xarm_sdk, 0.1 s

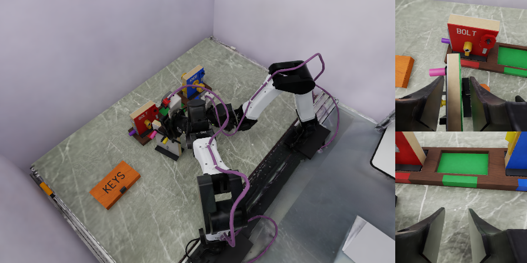R 392 -22 61, 96 12 -24, 10 -99 -9, 36. L 387 140 180, 93 15 -34, 15 -99 -2, 38. Camera -47 446 939, 36 -41 -84, -75 -67 0
right.set_servo_cartesian([392.4, -22.3, 60.6, -160.1, -75.5, -13.4])
right.set_gripper_position(338)
left.set_servo_cartesian([386.9, 139.8, 179.8, -175.9, -70.2, 4.8])
left.set_gripper_position(362)

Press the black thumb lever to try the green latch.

right.set_servo_cartesian([392.4, -22.2, 60.5, -160.6, -75.5, -12.9])
right.set_gripper_position(336)
left.set_servo_cartesian([403.2, 148.7, 178.4, -179.5, -70.4, 11.2])
left.set_gripper_position(361)
